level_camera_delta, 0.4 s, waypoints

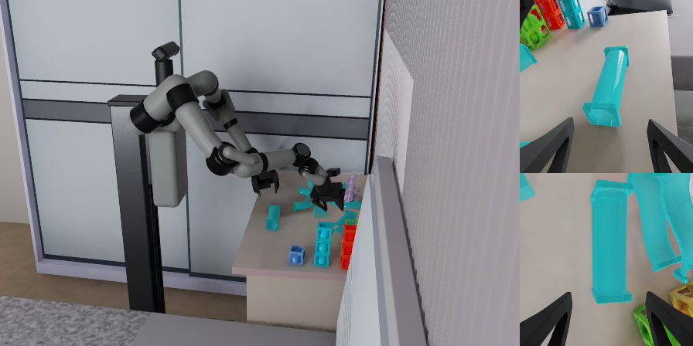R 259 755 1711, 38 89 25, 84 -23 -49, 60. L 31 778 1915, 14 31 -94, -98 18 -9, 59. Camera 855, 0 34 94, 100 0 0

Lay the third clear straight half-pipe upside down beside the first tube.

R536556529500500499501 L500500500500500500501
